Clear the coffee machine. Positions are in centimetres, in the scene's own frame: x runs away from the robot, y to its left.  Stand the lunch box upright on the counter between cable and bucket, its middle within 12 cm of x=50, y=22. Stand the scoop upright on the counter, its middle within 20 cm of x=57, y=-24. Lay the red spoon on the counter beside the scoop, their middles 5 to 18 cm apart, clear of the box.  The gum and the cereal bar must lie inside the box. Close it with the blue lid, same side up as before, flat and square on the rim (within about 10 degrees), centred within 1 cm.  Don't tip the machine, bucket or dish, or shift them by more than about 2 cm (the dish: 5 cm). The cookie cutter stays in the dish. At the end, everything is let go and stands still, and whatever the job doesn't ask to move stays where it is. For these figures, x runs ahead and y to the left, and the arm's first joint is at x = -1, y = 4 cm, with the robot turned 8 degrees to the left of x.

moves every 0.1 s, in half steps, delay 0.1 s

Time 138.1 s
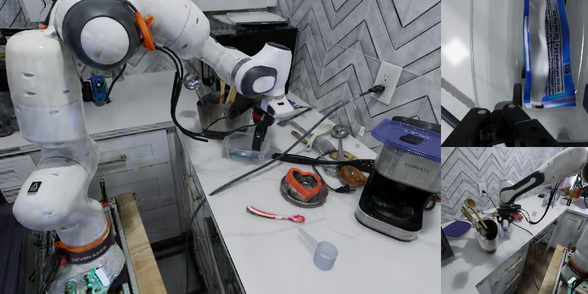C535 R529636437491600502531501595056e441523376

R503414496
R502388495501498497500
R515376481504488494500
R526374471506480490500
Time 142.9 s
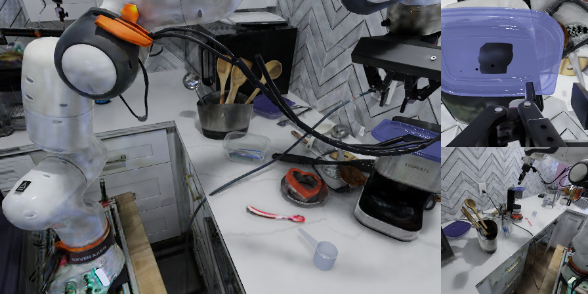C535 R588565378526594524430501571036e454529361

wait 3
R496522509495500507500
R495540516490500512500
R495540516489500513500
R493546513487502514500
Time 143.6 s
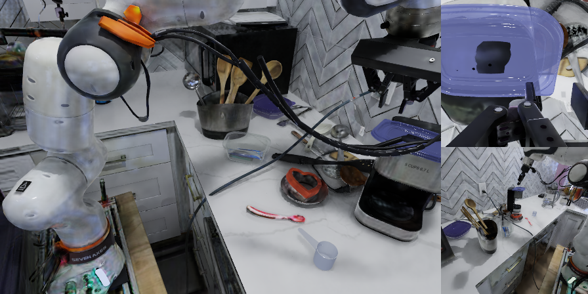C535 R589568380524594523429501570036e455530361

R492542506487504514500
R490536503487506514500
R490530498488506511500
R491524496491506509500
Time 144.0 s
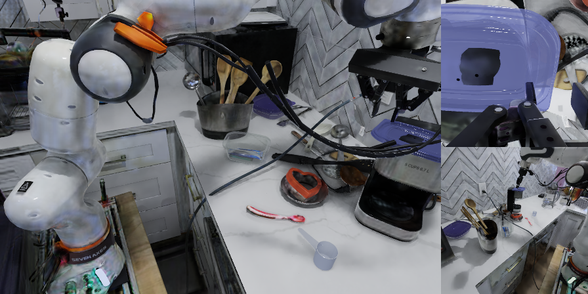C535 R589574382520596519428501569036e457531362

R491520491492506506500
R492520488494506505500
R490520489494506505500
R490522489494506505500
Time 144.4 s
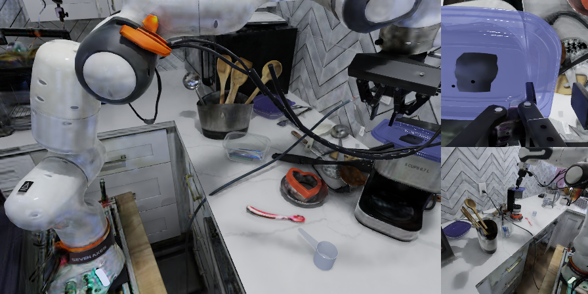C535 R589576382519596519428500569036e458531363

R490524489493506504500
R491520491495506503500
R491514491494506501500
R491508491494506501500
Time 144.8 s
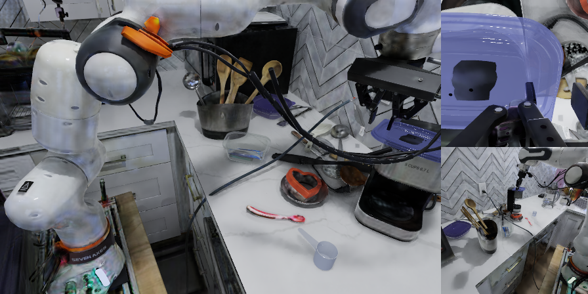C535 R589578382518597519428500570036e459532363

R491506491494506501500
R491504491494506501500
R491504491494506501500
R490504494494506501500
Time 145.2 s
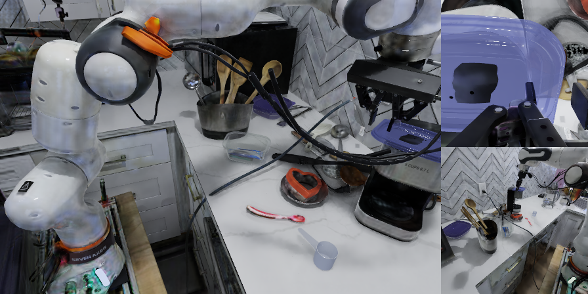C535 R589579382518597518429500570036e458532363

R489502497
R490502498
R493502499
R497502499
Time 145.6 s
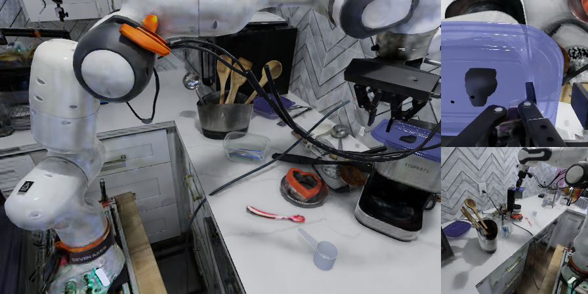C535 R588579381518597515430502572036e457531363

hold
hold
hold
R502502499503498501463
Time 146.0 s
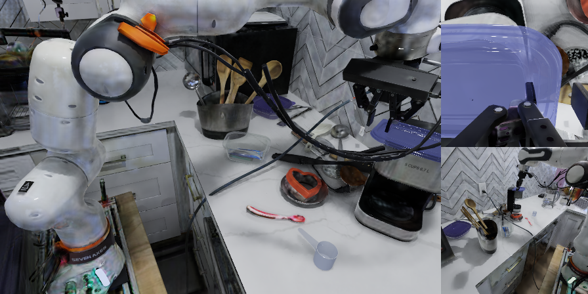C535 R587579381518597515430502572036e457531363

R502502499503498501463
R500502500503498501466
R500502500503498501477
R503498501503498501486
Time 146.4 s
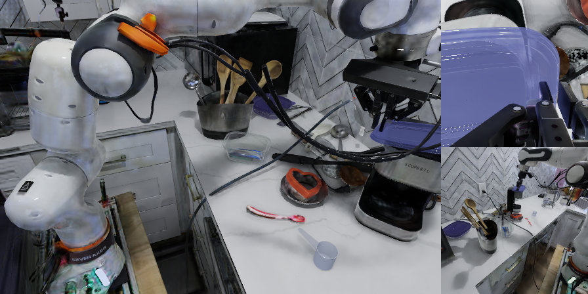C535 R587580381518597515430502572011e457531363

R503496501502498499491
R503496501502498499491
R503496501502498499491
R503496501
R503496501
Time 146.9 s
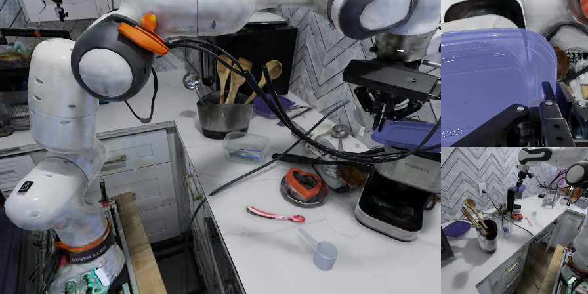C535 R587580381517597515430501572009e457531363

R501498502
R502498504
R494478510
R486458516
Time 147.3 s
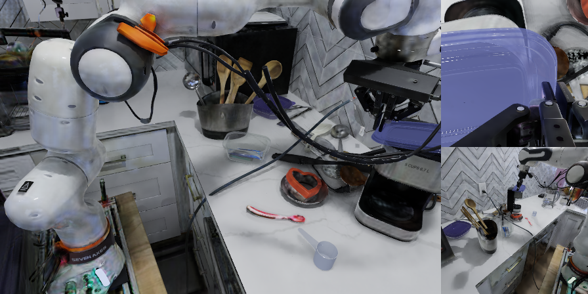C535 R587580381518597515430501571009e457530363

R464452530500496500491
R441454544501494502491
R422470554499490503491
R407486559499488503491
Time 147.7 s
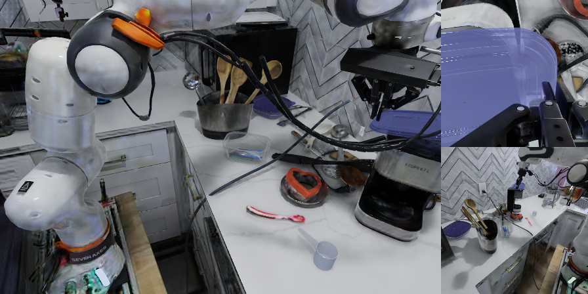C535 R585574385519597517428502570009e454529364

R397500557497486504491
R417506540497490504491
R418508538498490501491
R417510540499490498491
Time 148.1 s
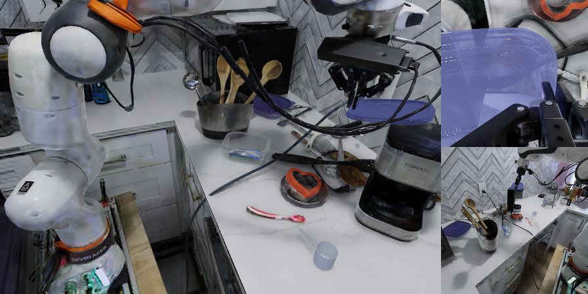C535 R574572394515597519424500565009e446524365

R412512547499488498491
R425510538499492498491
R423510539498492496491
R420512541498490496491
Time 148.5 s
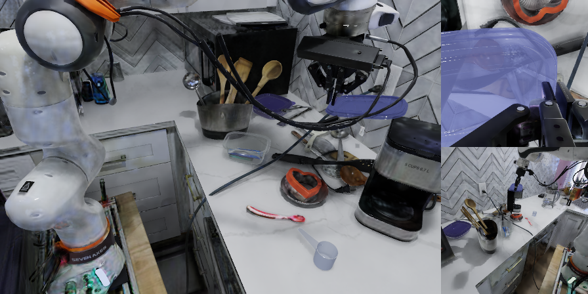C535 R564572401513597520420499560009e438521367

R415514548498488496491
R429512537498492496491
R427516537498492496491
R423520539500490496491
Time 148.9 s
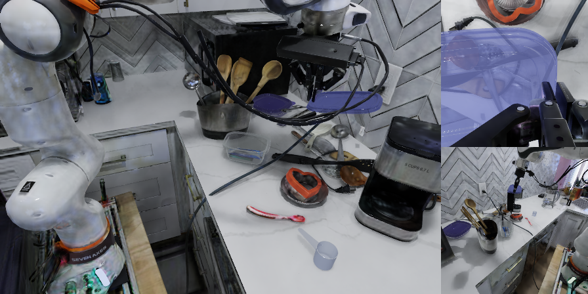C535 R554574408512597521416499554009e428518369

R417526545501488497491
R432522535500492496491
R431526536500492496491
R429530537500492496491
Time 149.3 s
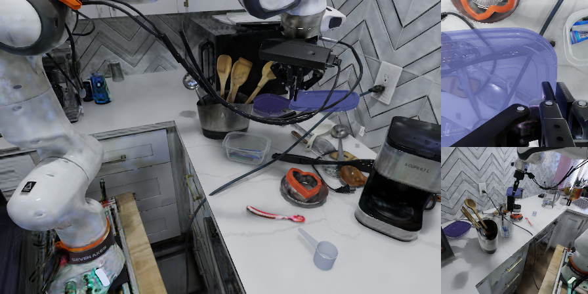C535 R545576415511597522413498550009e422517370

R421536543500490496491
R435530531500492496491
R435534531500492496491
R433538532500492496491
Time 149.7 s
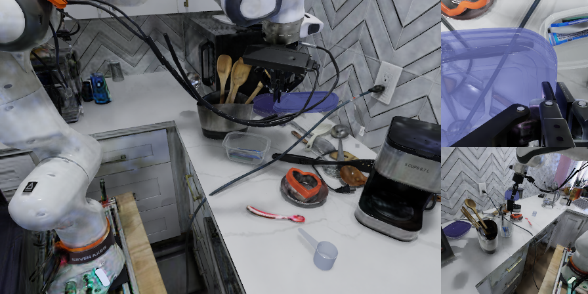C535 R536581421509597523411498545009e415517371

R428544539500492496491
R441536530500494496491
R439538531500494496491
R436540533500492496491
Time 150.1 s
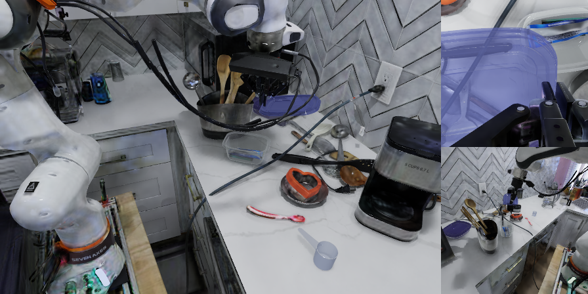C535 R528587428508597523409498540009e409517371

R430546538502490495491
R440536528502494495491
R440538528499494494491
R439540529499494494491
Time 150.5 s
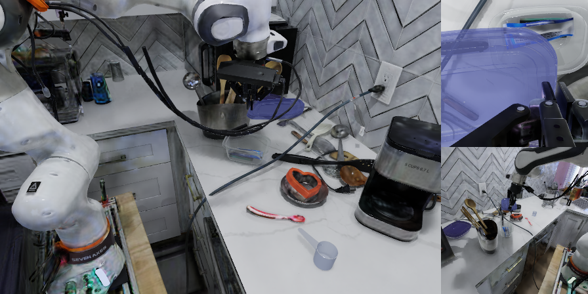C535 R519593434507597524407497536009e404517371

R432548537502492495491
R445538528502494495491e461504486
R449542524502496495491e466504486
R455542518
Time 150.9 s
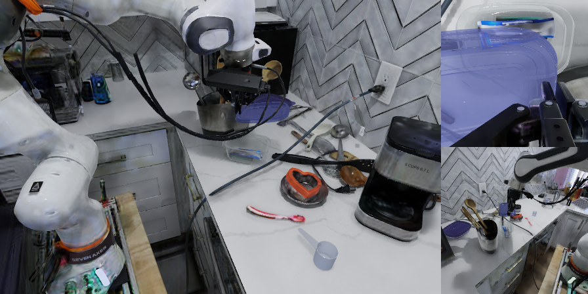C535 R511599440506597525405498532009e400517371

R457542517
R463538515500500496491
R468530512
R472524512
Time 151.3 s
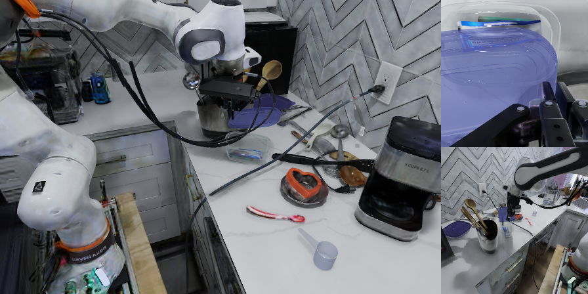C535 R505606443506597525404498529009e399517370

R478520509
R480516508501504497491
R481514507501506497491
R483512506501506497491
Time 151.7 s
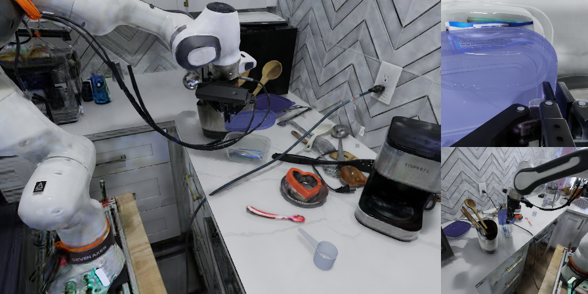C535 R503609444506597525404498528009e398517370

R483514506501506497491
R485512506501506497491
R487508505501506497491
R490504503501506497491
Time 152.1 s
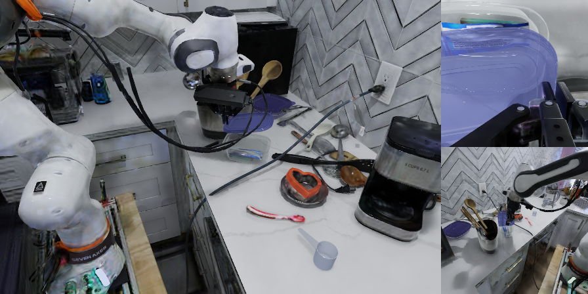C535 R502611445505597525404498528009e398517370

R492500502503506496491
R492498502503506496491
R492498502500506496491
R492498502500506496491
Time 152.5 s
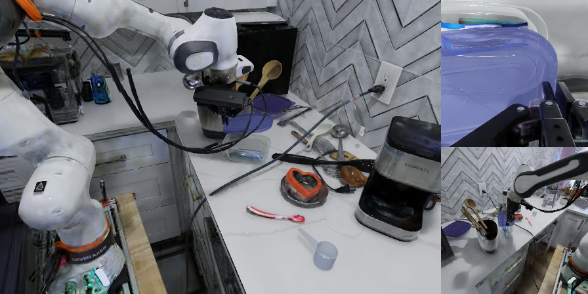C535 R502612445506597525404498528009e398518370

R491498500501506497491
R495498498
R496498497
hold
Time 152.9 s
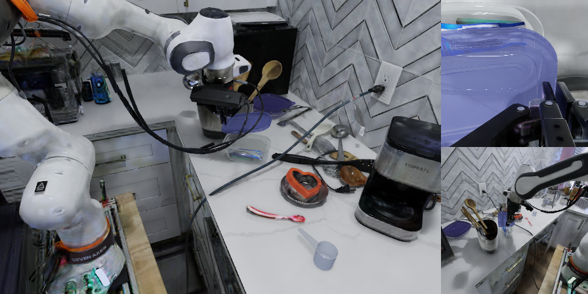C535 R501611445508596525405500530009e396518370

hold
hold
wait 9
R504510503502500508491
R504520503504502516491
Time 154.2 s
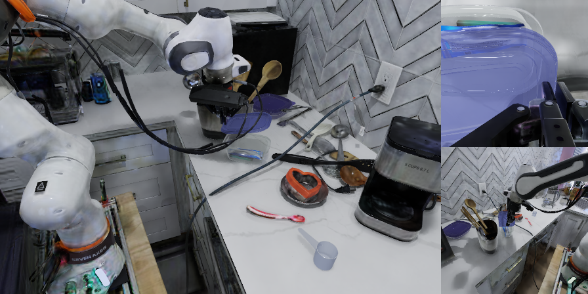C535 R501612445508596525405499531009e396518370

R506532504507504528491
R507540505509504536491
R508540507508500529491
R506536508506498521491
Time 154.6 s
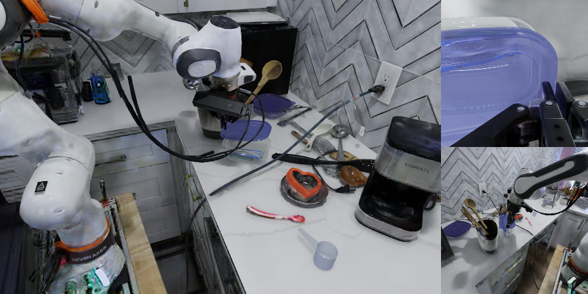C535 R501617445499596529407488535009e402517370

R505528509503496514491
R499520507502494508491
R499508507501494506491
R500504504502494504491
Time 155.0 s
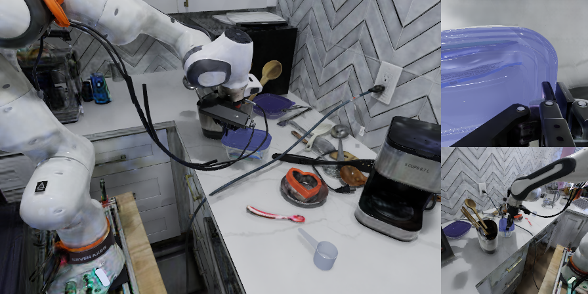C535 R501622445492595530409481536009e409517371

R501502506
R502500504
R502500504
R502500504
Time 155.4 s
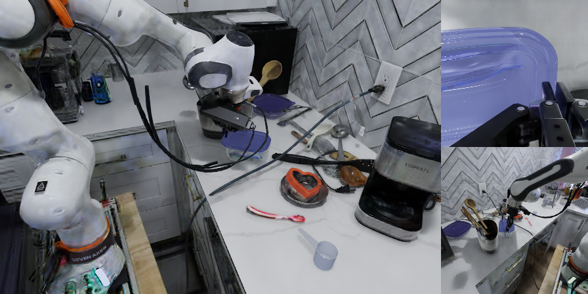C535 R501624445491595530409480535009e410517372

R502502504
R504504503
R504508503
R505506504
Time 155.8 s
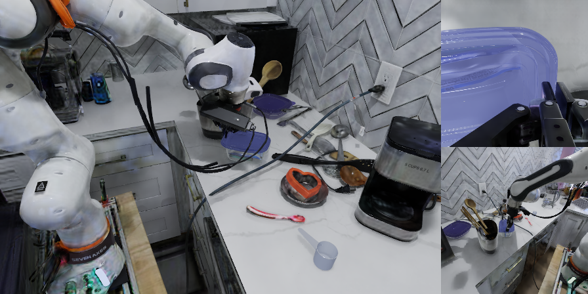C535 R501624445490595530409479535009e411517372

R504504503
R504504503
R504504503
R504504503
R504504503
R504504503
R504504503
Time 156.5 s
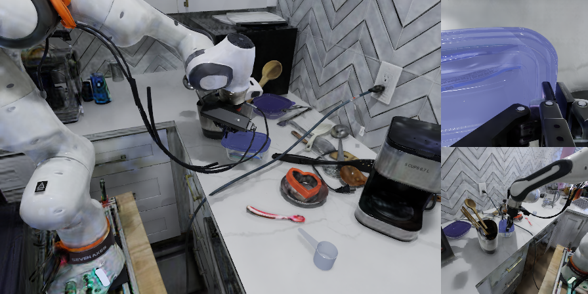C535 R501625446490595530408480534009e411517372

R501502502
hold
hold
hold
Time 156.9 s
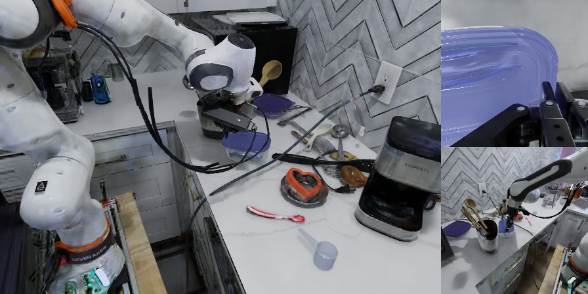C535 R502625446490595531408480533008e411517372

R500502500500500500515
R502502499500500500515
R501502497500502500515
R500502496500502500506
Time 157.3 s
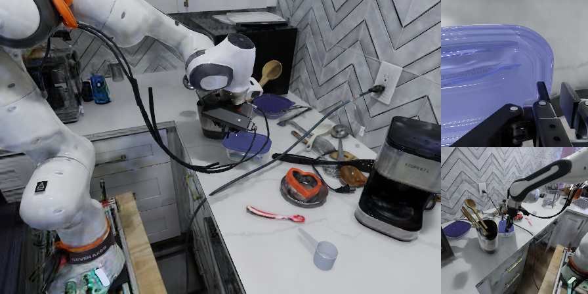C535 R502625446490595531408480533020e412517372

R500498496
R498496496
R498496496
R498496496
R498496496
R496496497
R496496497
R496472497
R496448497
R498418492497500499540
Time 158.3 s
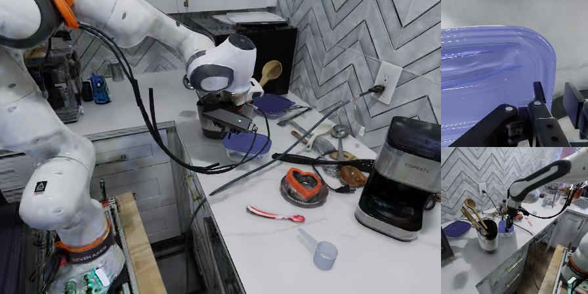C535 R502625446491595531408480534023e411517372

R498396487498500501540
R502372479497500504540
R504358469497502504540
R507370465496502505540
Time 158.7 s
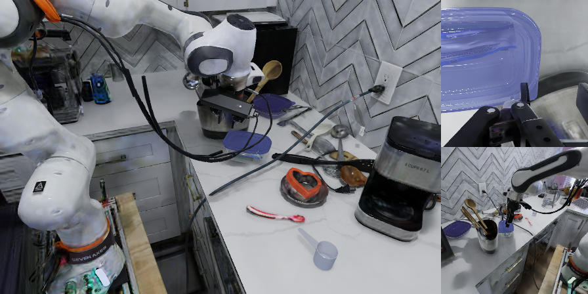C535 R502611445492594532407481532050e405517371

R507390465495502503533
R503430476493502504524
R503464483494502505515
R500486487494504505506
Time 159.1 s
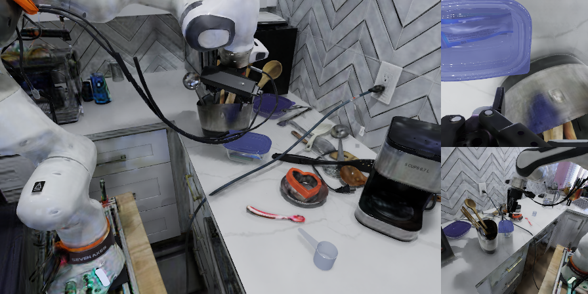C535 R503596442493594533407481532085e401517369

R501494488494504505500
R501494488494504505500
R501494488494502505500
R503494492494502505500
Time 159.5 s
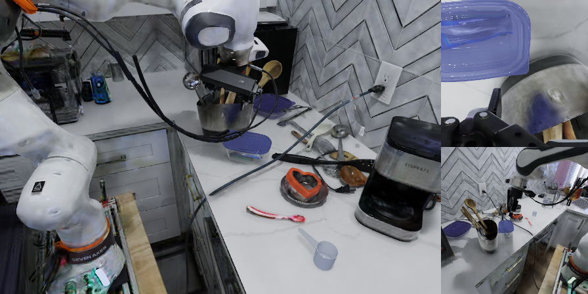C535 R503595441492594532407481532088e400517369

R503494496
R504498503
R503500505
R501502506
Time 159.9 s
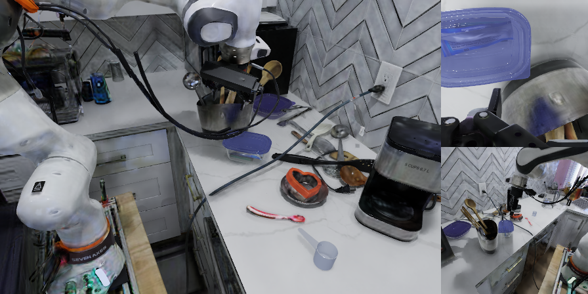C535 R503594440491595530408480534088e401517369

R497502504
hold
hold
hold
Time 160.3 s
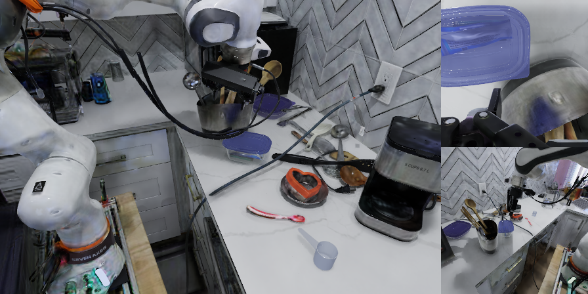C535 R503595441490595530408480533088e403517369

hold
hold
hold
hold
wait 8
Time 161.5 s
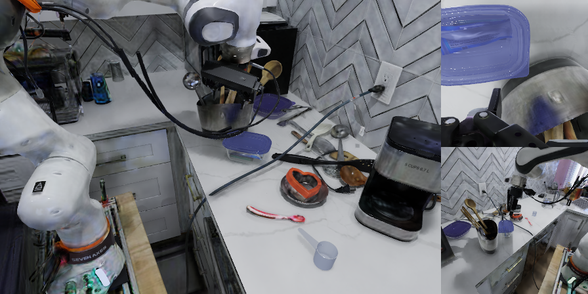C535 R503594441490595530408480533088e402517369

done
